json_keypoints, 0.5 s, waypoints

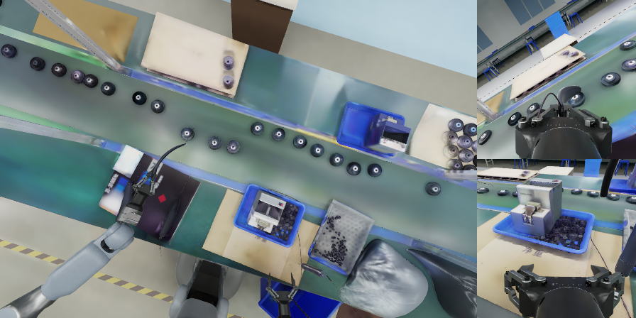R 301 -326 97, 78 23 -58, 27 -96 -1, 103. L 607 386 201, 91 2 -42, -21 -85 -48, 10. Camera 725 27 1082, 5 1 -100, 30 -95 0
{"right": {"points": [206.7, -352.7, 166.9, 284.3, -266.4, 98.2, 317.2, -385.1, 96.5]}, "left": {"points": [498.4, 383.6, 251.6, 604.0, 372.8, 193.5, 610.3, 398.4, 208.1]}}

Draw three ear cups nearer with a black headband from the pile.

{"left": {"points": [410.0, 384.1, 229.5, 520.7, 385.2, 182.1, 518.3, 405.1, 181.4]}}
